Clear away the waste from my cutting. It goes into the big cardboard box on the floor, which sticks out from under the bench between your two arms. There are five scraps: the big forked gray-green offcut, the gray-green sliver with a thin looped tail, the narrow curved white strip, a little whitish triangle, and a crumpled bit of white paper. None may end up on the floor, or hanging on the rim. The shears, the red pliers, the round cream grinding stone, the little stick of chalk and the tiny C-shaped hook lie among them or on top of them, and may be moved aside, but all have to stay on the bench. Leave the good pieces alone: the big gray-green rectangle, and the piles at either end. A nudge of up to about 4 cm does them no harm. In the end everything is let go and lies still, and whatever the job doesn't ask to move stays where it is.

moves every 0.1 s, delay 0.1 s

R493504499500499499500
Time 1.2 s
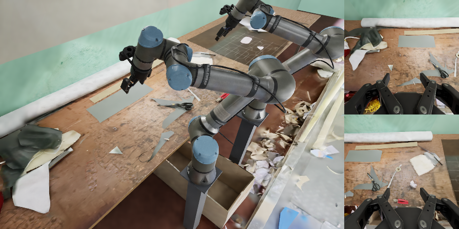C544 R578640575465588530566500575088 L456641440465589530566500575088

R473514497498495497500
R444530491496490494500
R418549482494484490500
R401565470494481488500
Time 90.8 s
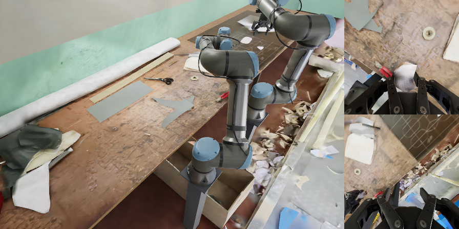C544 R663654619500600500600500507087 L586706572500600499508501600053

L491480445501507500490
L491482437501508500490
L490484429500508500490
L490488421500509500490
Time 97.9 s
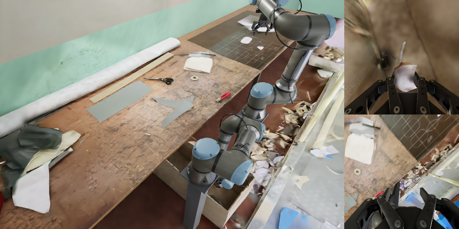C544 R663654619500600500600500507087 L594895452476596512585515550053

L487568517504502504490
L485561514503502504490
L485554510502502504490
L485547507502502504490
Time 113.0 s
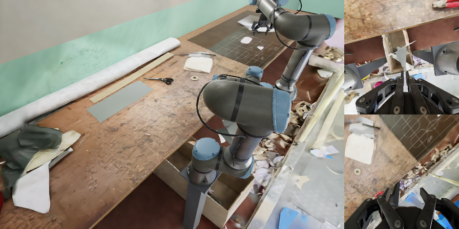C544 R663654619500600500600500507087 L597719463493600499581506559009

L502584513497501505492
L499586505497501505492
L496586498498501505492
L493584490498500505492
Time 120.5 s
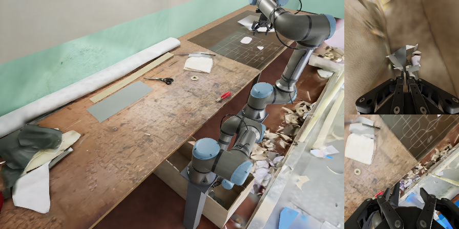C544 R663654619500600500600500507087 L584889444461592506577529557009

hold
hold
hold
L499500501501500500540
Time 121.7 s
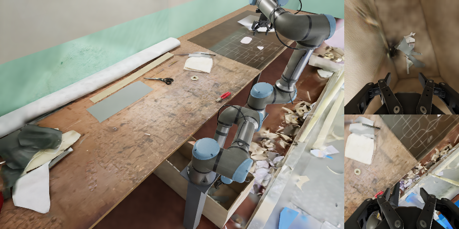C544 R663654619500600500600500507087 L593871437484598492584517552084

L511439497501500494500
L509437499504500497500
L507437501503500497500
L505437502503500497500
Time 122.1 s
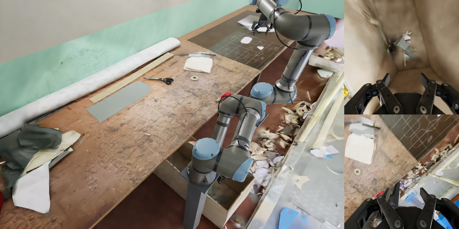C544 R663654619500600500600500507087 L597849435492599492585511552087

L504437504504500497500
L503437504504500497500
L502437505504500497500
L500437506503500497500
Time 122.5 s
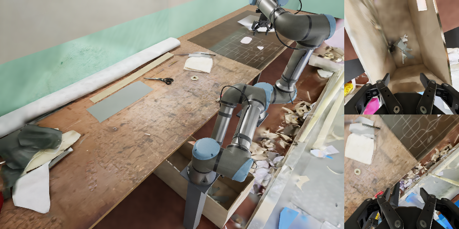C544 R663654619500600500600500507087 L598826436496600496585505552087

L498437507503500497500
L497437507503500498500
L496437507503500498500
L494438508
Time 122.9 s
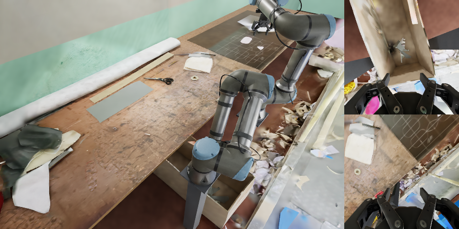C544 R663654619500600500600500507087 L598802438499600500585501552087

L492438509
L490438510
L489438511
L487438512
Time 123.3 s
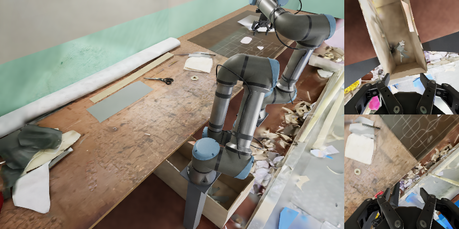C544 R663654619500600500600500507087 L595780440500600500585500552087

L486439512
L485439513
L485439513
L485439514
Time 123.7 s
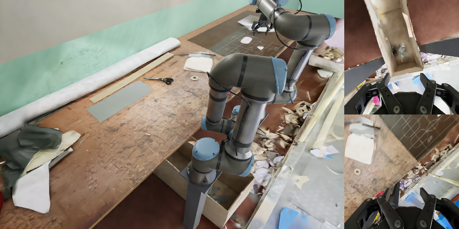C544 R663654619500600500600500507087 L589755445500600500585500552087

L484439514
L484440514
L484439514
L483439513
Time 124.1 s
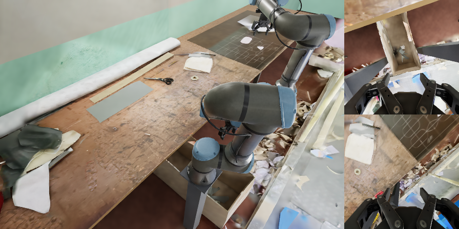C544 R663654619500600500600500507087 L584735449500600500585500552087

L483439514
L482440514
L483440514
L488462509
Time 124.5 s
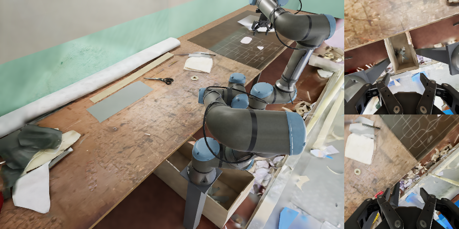C544 R663654619500600500600500507087 L577710454500600500585500552087

L495484505
hold
hold
hold
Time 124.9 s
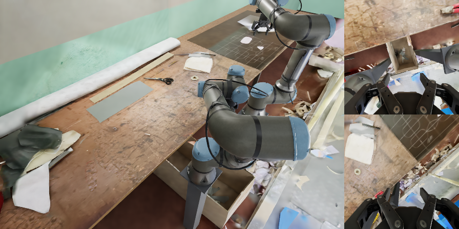C544 R663654619500600500600500507087 L576706455500600501585499552087

hold
hold
hold
hold
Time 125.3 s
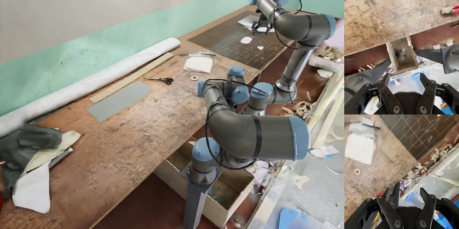C544 R663654619500600500600500507087 L576706455500600501585499552087

hold
hold
hold
hold
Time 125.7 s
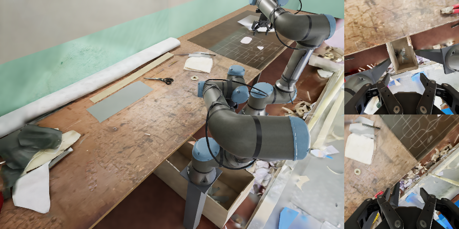C544 R663654619500600500600500507087 L576706455500600501585499552087

hold
hold
hold
hold
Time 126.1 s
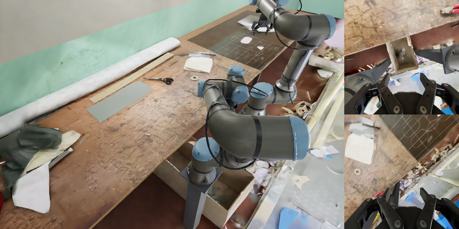C544 R663654619500600500600500507087 L576706455500600501585499552087

done
